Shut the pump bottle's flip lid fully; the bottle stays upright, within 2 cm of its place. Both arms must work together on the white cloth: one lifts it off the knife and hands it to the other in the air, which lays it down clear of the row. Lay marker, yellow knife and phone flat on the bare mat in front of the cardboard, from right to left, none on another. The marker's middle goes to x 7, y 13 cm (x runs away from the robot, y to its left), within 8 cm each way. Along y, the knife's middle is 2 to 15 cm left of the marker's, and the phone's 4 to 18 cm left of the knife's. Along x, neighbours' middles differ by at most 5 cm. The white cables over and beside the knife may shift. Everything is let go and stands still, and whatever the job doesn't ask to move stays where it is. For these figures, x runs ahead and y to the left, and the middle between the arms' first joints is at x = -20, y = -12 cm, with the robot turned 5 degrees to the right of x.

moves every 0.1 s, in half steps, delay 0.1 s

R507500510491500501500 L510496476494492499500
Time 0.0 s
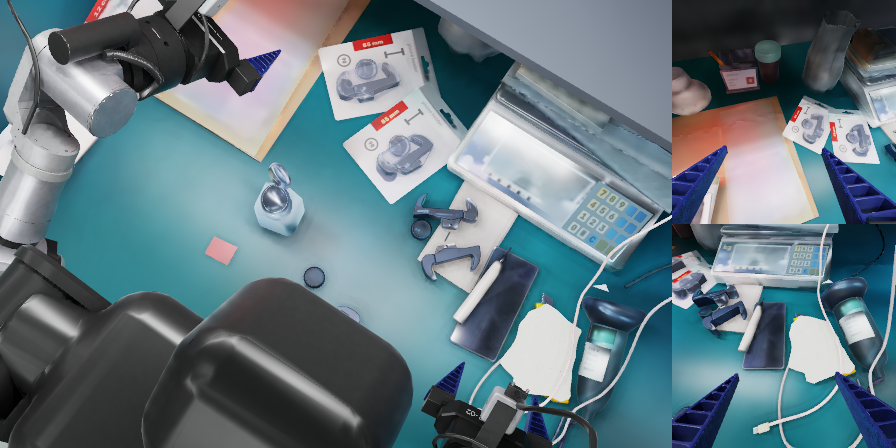C577 R557800265533559574591501458104e507735158 L474766379562557554564502424104e402755292

R514500520483498504500 L520494449486486498500
R527488542475498506500 L538488415479482495500
R536488551466496507500 L544486399477474494500
R541482562464496508500e631604631 L544490399473470492500
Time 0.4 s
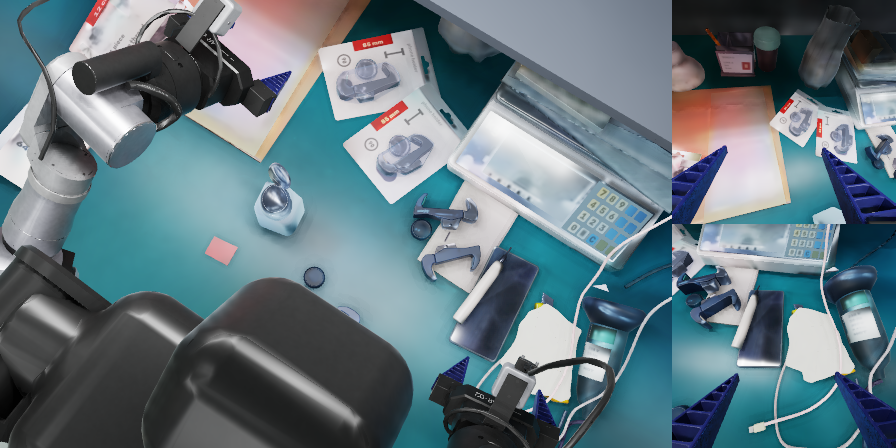C577 R559802268529573562591498459104e515745167 L477766367555563555575492434104e406758290

R542484563463496506500e645580652 L537496406470470492500
R541490559462494505500 L522500438465464492493e541500535
R537494552461496508500 L514502461461460490493e506476574
R533506548460496509487 L506504477461460493490
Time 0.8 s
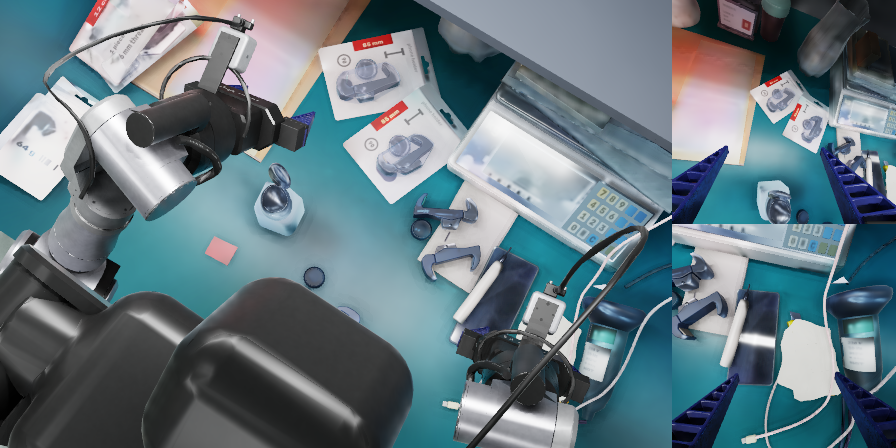C577 R566800278523589539593493463104e540759195 L483766351545573551588473461099e415759293

R530516543461496510487e653440610 L501508477459460494493
R528534529460496509462e636428590 L499510481461458496491e454412605
R536546514456496504468 L499510481461458496494e476426580
R515546511463496506462 L499512481461458496491
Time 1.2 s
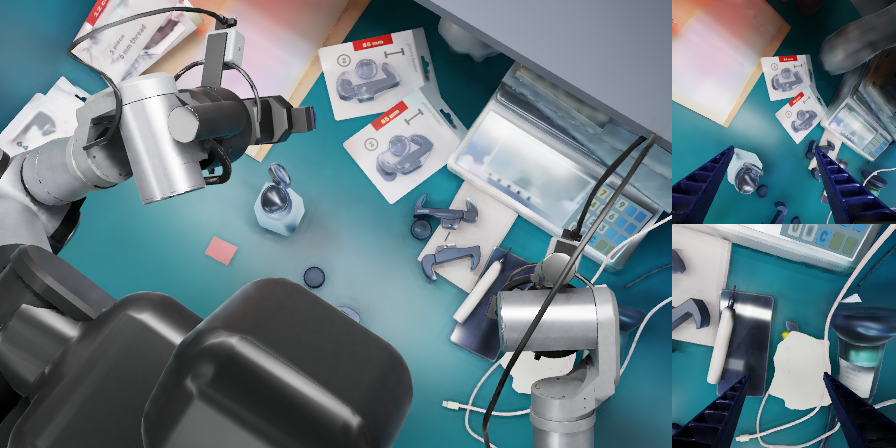C577 R572805285515598513594490468072e563751218 L483768345536585539592461500088e407746313

R510540508470498506478e520466571 L497512482459456494494
R505522504483500504489e524470537 L496514481459456494491e498476521
R508506501494500499500 L495512482461456493494e495484513
L497512482460456491491
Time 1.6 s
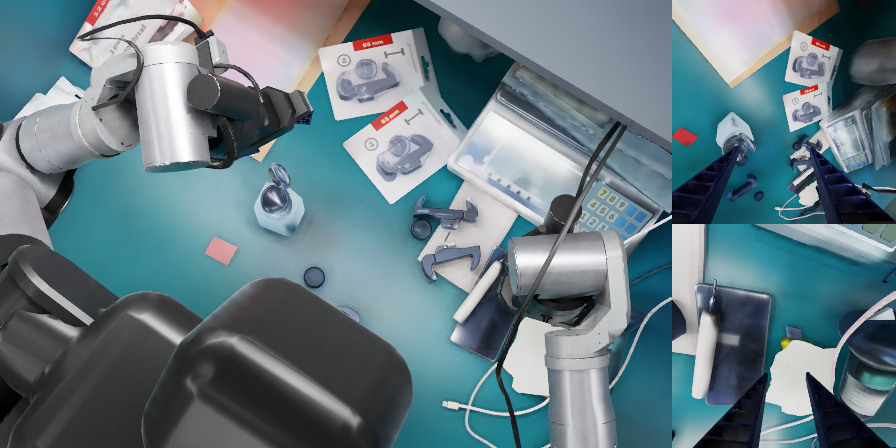C577 R573812286511599497595488471042e567746230 L483771341530593523584463541077e407740319

L497512482458456493494
Re527476501 L496514481458456493491e489498495
Re533470499 L496514481458454493494e478496493
R508498497 L495514482458454493491
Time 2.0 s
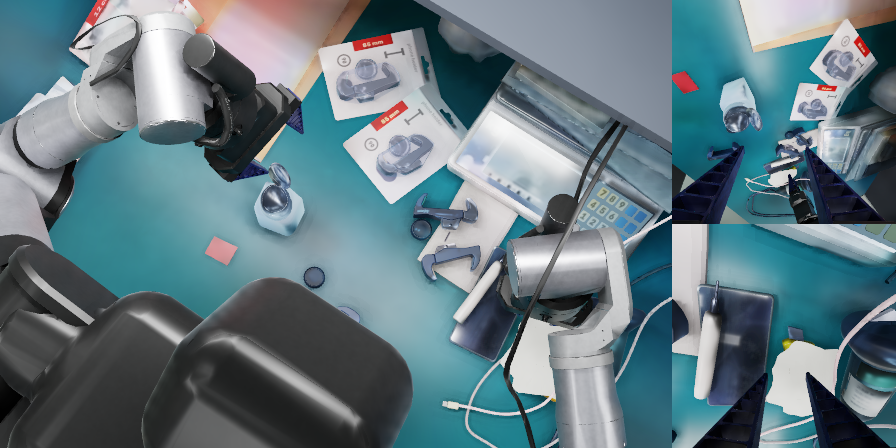C577 R573812287511599497595488471042e569744230 L483773336531595504563476574066e407740319

L496514481458456493494
R496502498 L499512484465462492494e474498487
Re528468502 L499510488472470495500e465484495
Re528468502 L495508496487486499500
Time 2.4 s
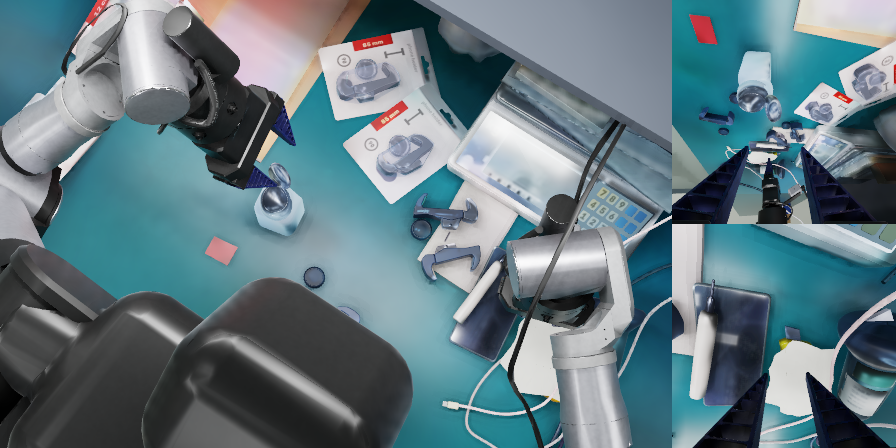C577 R573812287511599497595488471042e570742230 L483775332538592488538496593057e403741316

R508498497 L497504500
hold
R496502498
hold
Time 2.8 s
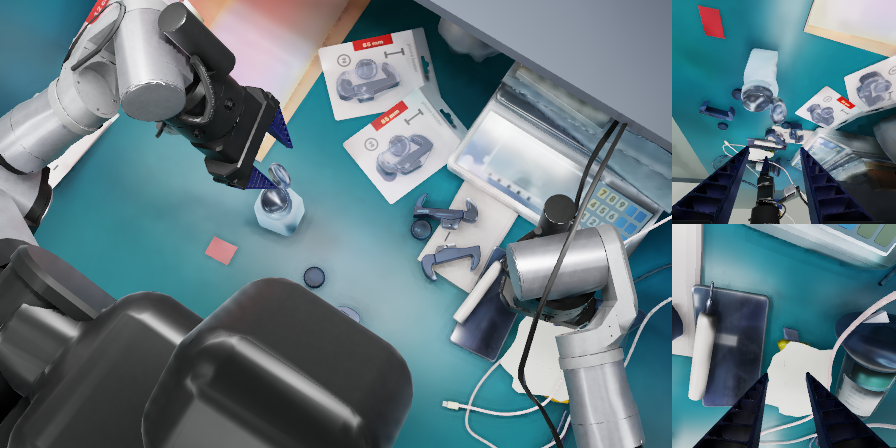C577 R574812287512599496595488472042e573739230 L482776332539591486534500594057e401740316

hold
hold
hold
hold
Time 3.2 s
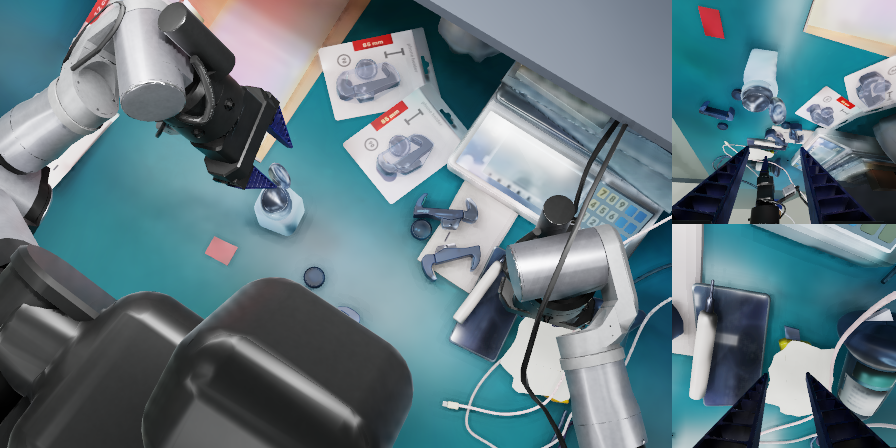C577 R573812286512599496595488471042e574739230 L482776332539591487534499594057e401740315

hold
L491518501
L483538504
L484544494e465488485
L490540482e466484490
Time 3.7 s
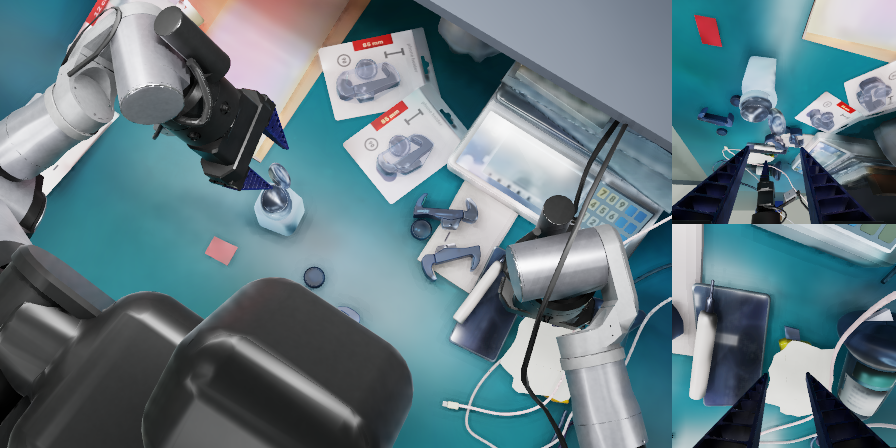C577 R573812286512599496595488471042e574739230 L481780332539591487535498594057e398740313

L489524474
L491510470
L493500473
L493498473e478486493
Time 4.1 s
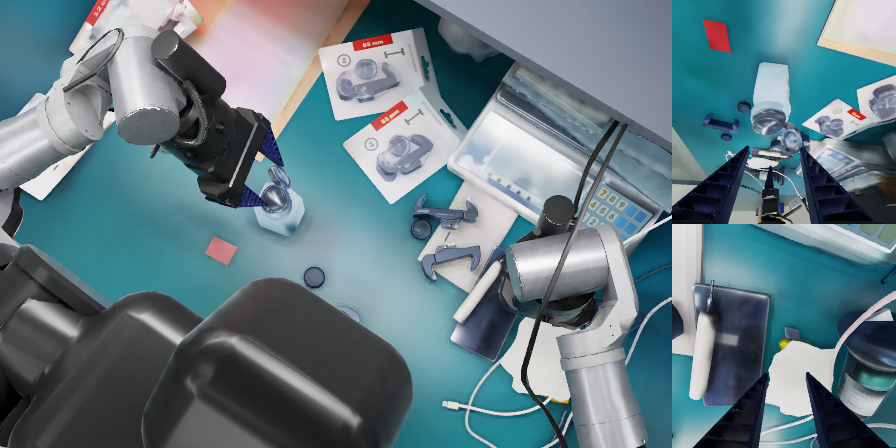C577 R573812286512599496595488471042e574739230 L479785327538591486535499594057e393738311

L492498474e477484494
L491502470
L491504470
L493506473
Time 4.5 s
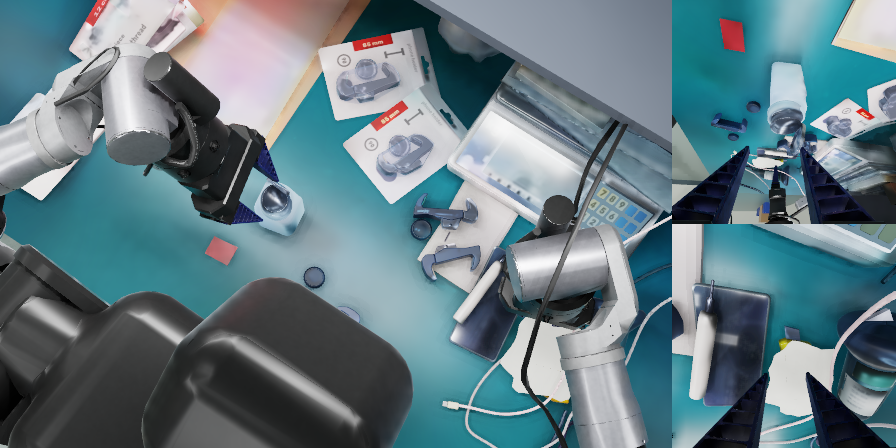C577 R573812286512599496595488471042e574739230 L477785322539591487535499594057e390737308

L494510477
L496512481
L498508487
L500504493
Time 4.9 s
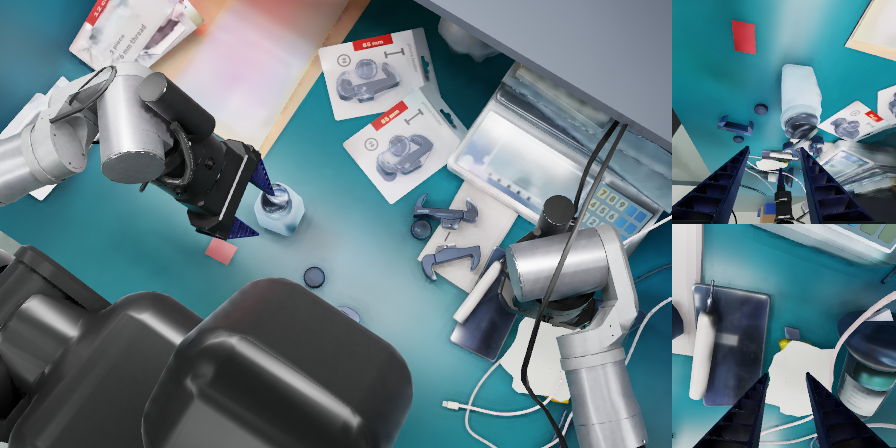C577 R573812286512599496595488471042e574739230 L476787318538591487534499594057e388738305

hold
hold
hold
L502504499
L500508500
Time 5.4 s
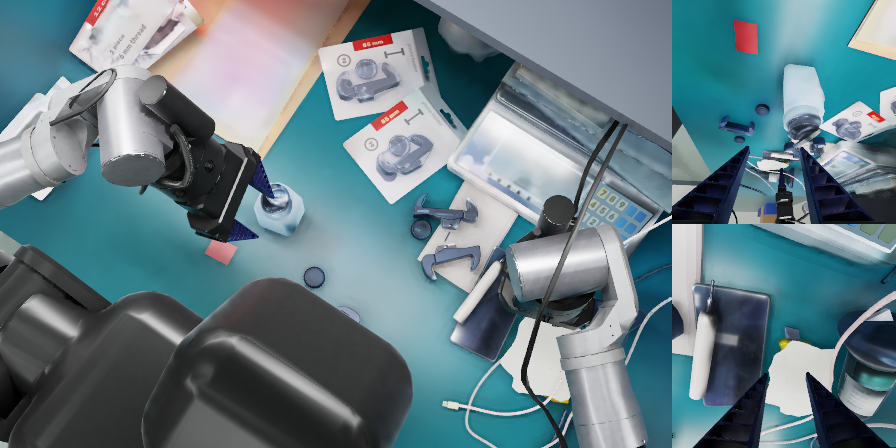C577 R573812286512599496595488471042e574739230 L476787317539591487534499594057e387738305

L500510500
L498510501
L498512501
L498512501
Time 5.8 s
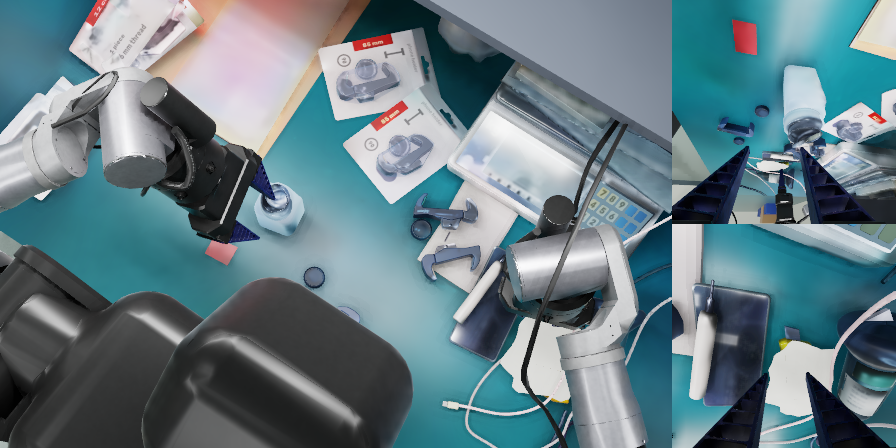C577 R573812286512599496595488471042e574739230 L476788317539591487534499594057e387738304

L499512498
L500500500
L500500500500500500500
hold
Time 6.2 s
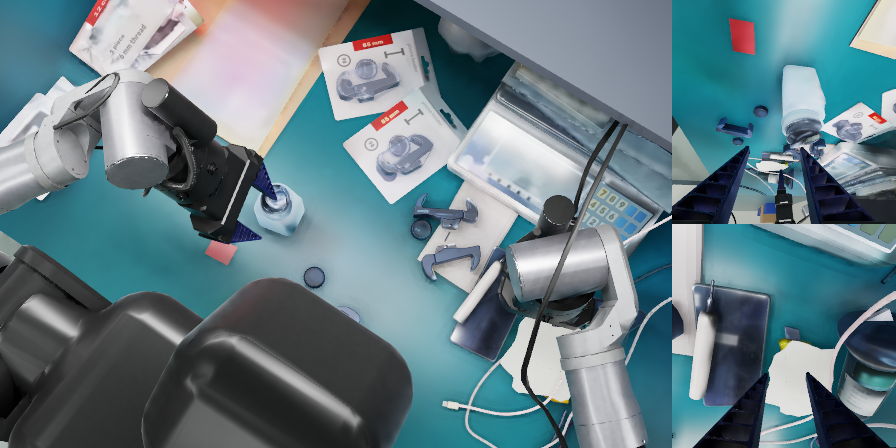C577 R573812286512599496595488471042e574739230 L477789317539591487534499594057e388739304

hold
L498488501
L498476501
L503458505
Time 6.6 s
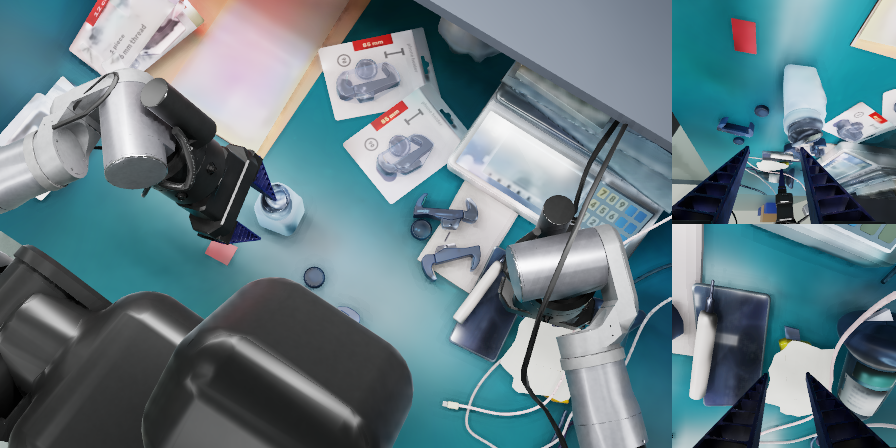C577 R573812286512599496595488471042e574739230 L476788317539591487534499594057e388738305

L506446508
L513456515
L518472522
L520480522
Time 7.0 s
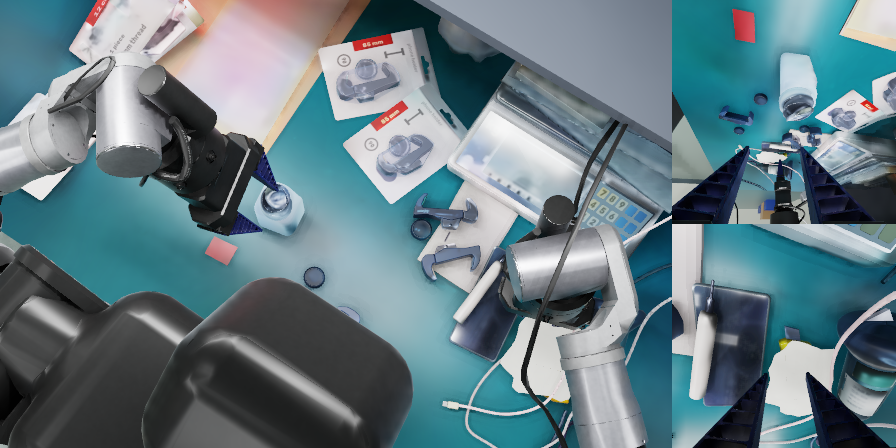C577 R573812286512599496595488471042e574739230 L478779319539591487535498594057e389736310

L520480522e515478536
L517484517e509476530
L510490515
L506496508
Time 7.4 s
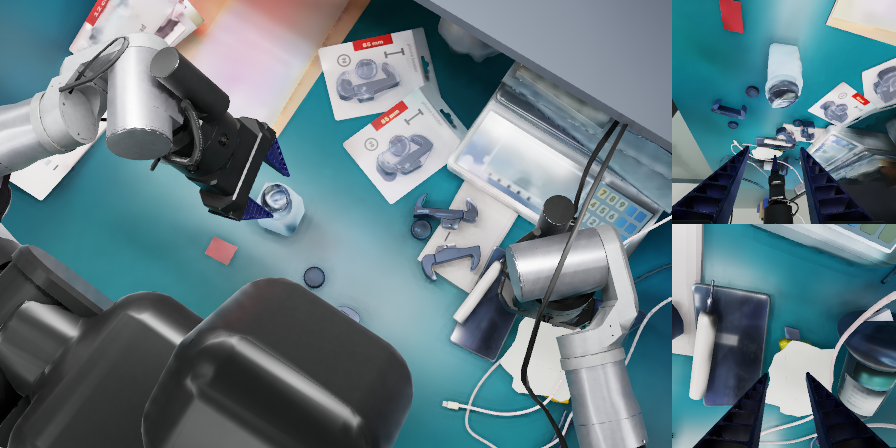C577 R573812286512599496595488471042e574739230 L482776322539591487535498594057e392733315

L502498503
hold
hold
hold
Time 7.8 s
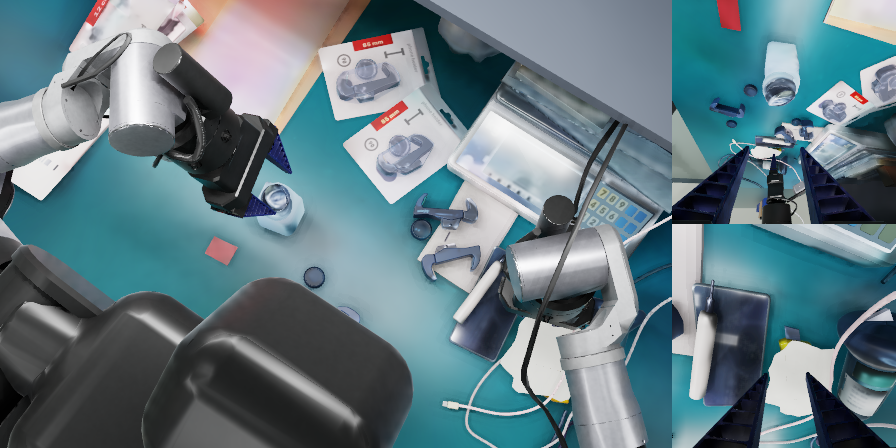C577 R573812286512599496595488471042e574739230 L482775323539591487534498594057e393733316

R501504502
R501508502
R501512502500502500500
R500512503e510484508
R500514500e515480507
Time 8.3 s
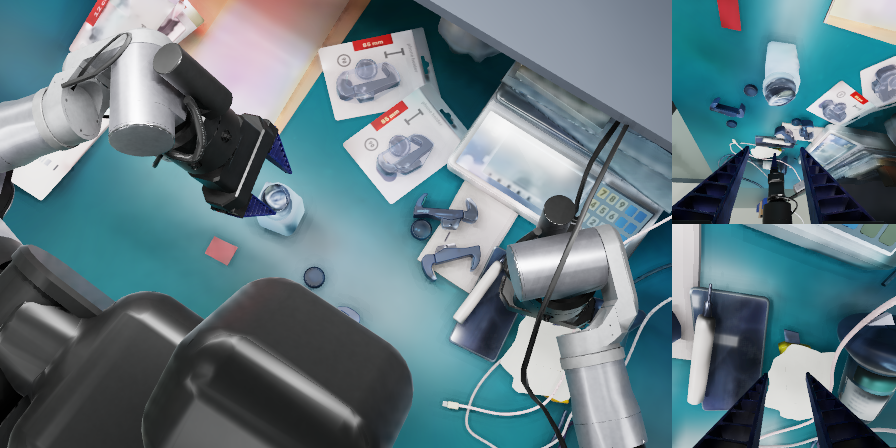C577 R573813287511599497595488471042e574739230 L482775323539591487534498594057e393733316

R506512498
R500512497
R499512498
R499510498
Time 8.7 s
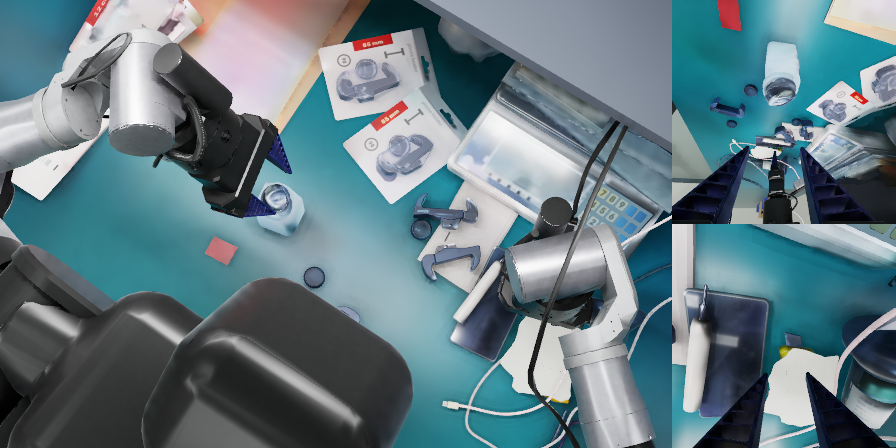C577 R574815287512599497595488471042e575736231 L482775323539591487534498594057e393733316

R499510498e507488507
R499512498e510486508
R505510497
R502510496
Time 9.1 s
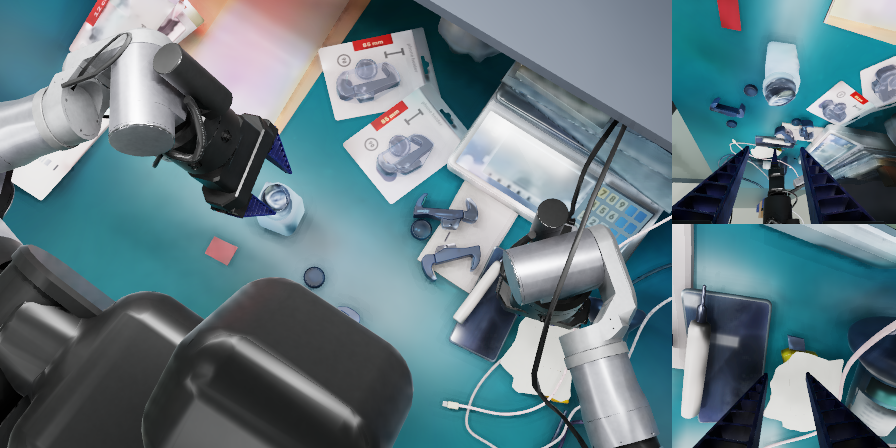C577 R574817287511599497595488471042e576735231 L482775323539591487534498594057e393733316

R502512499
R500500500
R500500500
hold
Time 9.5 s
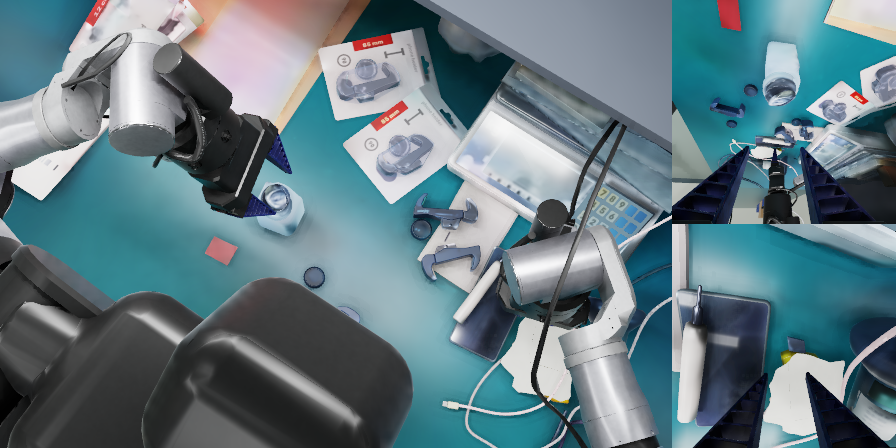C577 R574818287512599497595488471042e576735232 L482775323539591487534498594057e393733316

hold
R500502500500500500460
R500502500500500500460
R497502500501500502471
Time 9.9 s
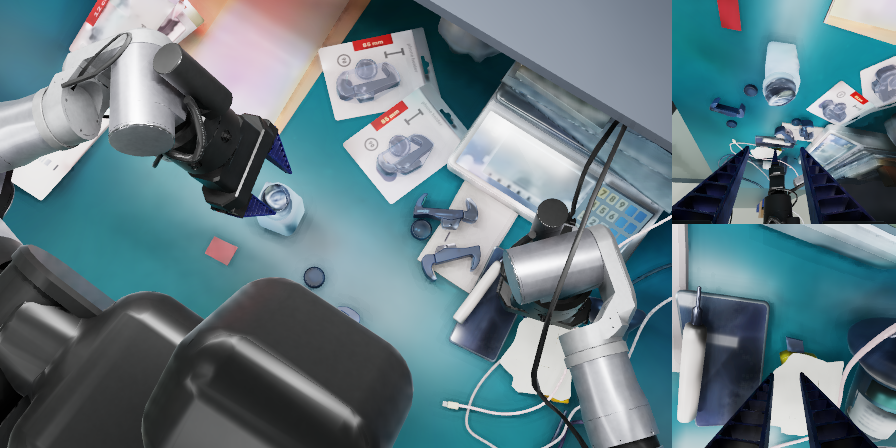C577 R574818288512599497595488471022e576735232 L482775323539591487534498594057e393733316

R504504495500500500486
R504502495499500498487
R504502495499500498488
R502502496499500498488
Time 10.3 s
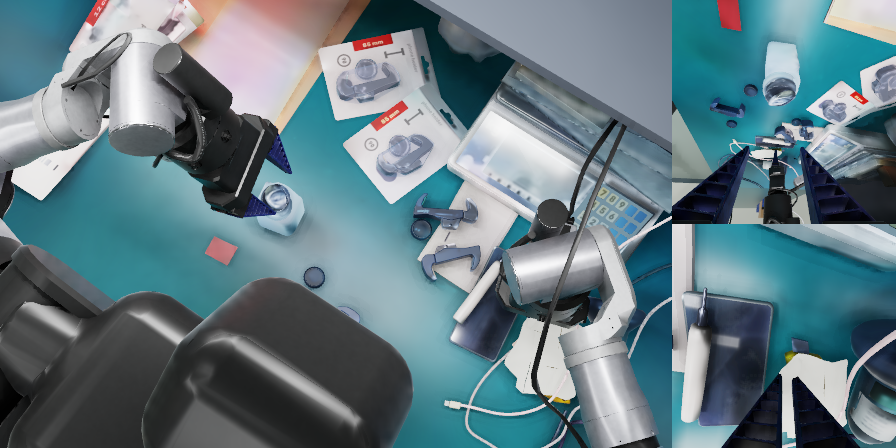C577 R573818288511599498595489471012e576735232 L482775323539591487534498594057e393733316

R500502497
hold
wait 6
R500478497 L521506495498502497500
R500454497 L545512491496502491500
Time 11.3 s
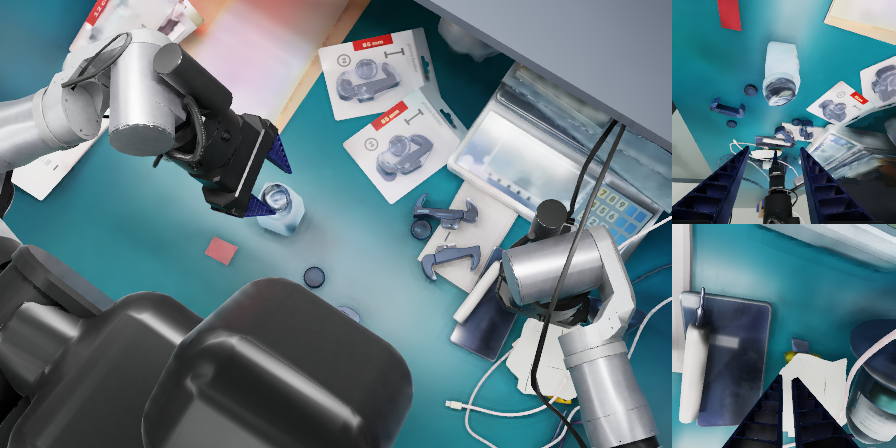C577 R574817287512599497595488471011e576735232 L483776323540591487534499594057e394733316

R497426507 L573518483494504485509
R491412511 L590522479490506482509
R489404512e529444514 L583520479491506484510
R488404514e530436515 L569518483494506487505
